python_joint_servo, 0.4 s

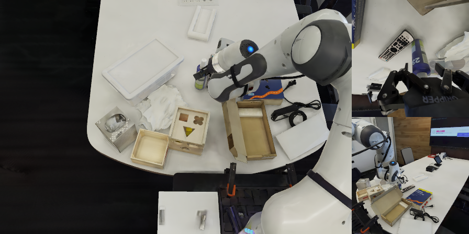R joints -13 53 20 -113 -25 190 -17, 657 156 120, 40 30 -87, -59 80 1, 81. Camera -10 293 1008, 45 -2 -89, -1 -100 1
arm.servo_j([-0.235, 0.932, 0.345, -1.980, -0.437, 3.309, -0.291])
arm.gripper.move(0.081)

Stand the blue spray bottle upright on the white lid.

arm.servo_j([-0.201, 0.936, 0.319, -1.961, -0.415, 3.311, -0.278])
arm.gripper.move(0.036)
